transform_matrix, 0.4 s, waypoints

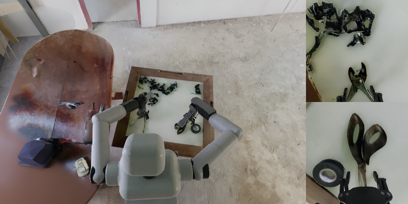R 424 -324 15, -1 0 -100, 77 64 -1, 63. L 474 42 16, 0 0 -100, -50 -86 0, 63. Camera -99 -10 1314, 48 -2 -88, -5 -100 0
right matrix: -0.638 0.770 -0.005 0.424 0.770 0.638 -0.002 -0.324 0.001 -0.006 -1.000 0.015; gripper: 0.063
left matrix: 0.863 -0.505 -0.003 0.474 -0.505 -0.863 0.001 0.042 -0.003 0.001 -1.000 0.016; gripper: 0.063

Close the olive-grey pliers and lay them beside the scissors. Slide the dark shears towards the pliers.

right matrix: -0.637 0.771 -0.004 0.435 0.771 0.637 -0.003 -0.337 0.001 -0.005 -1.000 0.012; gripper: 0.017
left matrix: 0.862 -0.506 -0.003 0.473 -0.506 -0.862 0.001 0.042 -0.003 0.001 -1.000 0.013; gripper: 0.000
